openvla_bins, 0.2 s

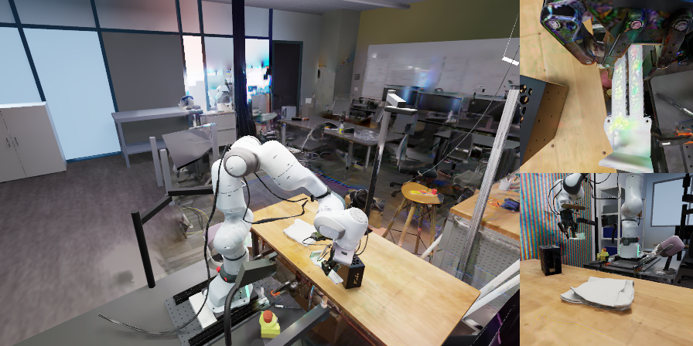R 301 418 1095, -11 79 60, -90 17 -39, 42. Camera 1000, 0 -92 -40

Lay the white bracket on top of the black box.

163 117 152 128 142 135 5
